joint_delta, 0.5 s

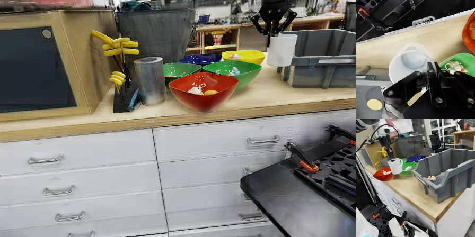R joints -6 -27 11 -147 3 120 37, 391 32 190, -2 -3 -100, 58 81 -3, 7. Camera -103 572 305, 81 -33 -48, -42 -91 -7

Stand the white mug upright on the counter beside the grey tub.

R505560508423514648511494
